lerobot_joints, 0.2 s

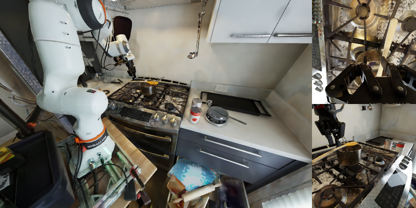R joints 36 16 1 -108 -13 124 101, 518 342 210, 10 -14 -99, 84 54 1, 41. Camera -13 -456 570, 58 56 -59, 68 -73 -2
{"j1.pos": 35.5, "j2.pos": 15.6, "j3.pos": 1.4, "j4.pos": -108.1, "j5.pos": -12.8, "j6.pos": 124.4, "j7.pos": 101.3, "grip.pos": 46}

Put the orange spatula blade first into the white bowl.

{"j1.pos": 35.7, "j2.pos": 23.7, "j3.pos": 0.8, "j4.pos": -92.6, "j5.pos": -11.2, "j6.pos": 115.3, "j7.pos": 104.2, "grip.pos": 46}
